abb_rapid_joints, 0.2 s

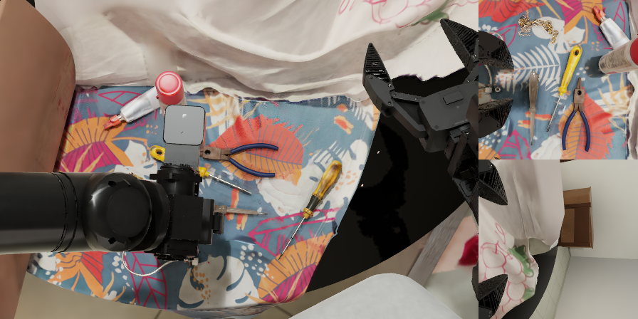R joints 19 -7 -5 -139 -8 37 7, 491 -234 213, 96 13 -24, 13 -99 0, 92. L joints 76 150 46 -120 151 5 50, 334 80 52, 15 -4 -99, -28 -96 -1, 41. Camera 150 47 1088, 24 -5 -97, -21 -98 0
T_ROB_R: MoveAbsJ [19.3,-7.0,-5.2,-138.7,-7.8,37.2,7.4], vmax, fine, tool0;
T_ROB_R: g_MoveTo 92.4;
T_ROB_L: MoveAbsJ [76.4,150.1,45.5,-119.6,150.7,4.9,50.4], vmax, fine, tool0;
T_ROB_L: g_MoveTo 41.3;

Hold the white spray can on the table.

T_ROB_L: MoveAbsJ [75.9,148.8,44.9,-121.2,146.7,1.8,50.4], vmax, fine, tool0;
T_ROB_L: g_MoveTo 63.9;
